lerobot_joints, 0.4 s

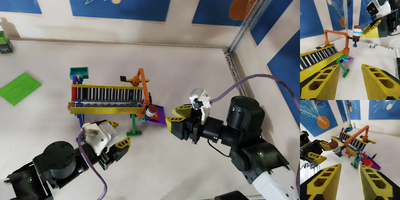R joints 11 47 34 -14 -43 -2, 247 -144 217, 52 79 -34, 75 -61 -26, 37. L joints -58 67 22 35 -7 0, 214 -2 187, 61 -77 -17, -79 -62 0, 46. Camera -1 -2 699, 53 -14 -84, -8 -99 12
{"right_j1.pos": 11.0, "right_j2.pos": 47.1, "right_j3.pos": 34.1, "right_j4.pos": -13.5, "right_j5.pos": -42.7, "right_j6.pos": -2.4, "right_grip.pos": 40, "left_j1.pos": -58.2, "left_j2.pos": 66.7, "left_j3.pos": 22.5, "left_j4.pos": 34.6, "left_j5.pos": -6.5, "left_j6.pos": 0.0, "left_grip.pos": 50}

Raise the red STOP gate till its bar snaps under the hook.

{"right_j1.pos": 1.8, "right_j2.pos": 72.8, "right_j3.pos": 47.8, "right_j4.pos": -28.8, "right_j5.pos": -58.2, "right_j6.pos": -10.9, "right_grip.pos": 41, "left_j1.pos": -58.2, "left_j2.pos": 66.7, "left_j3.pos": 22.5, "left_j4.pos": 34.6, "left_j5.pos": -6.5, "left_j6.pos": 0.0, "left_grip.pos": 50}
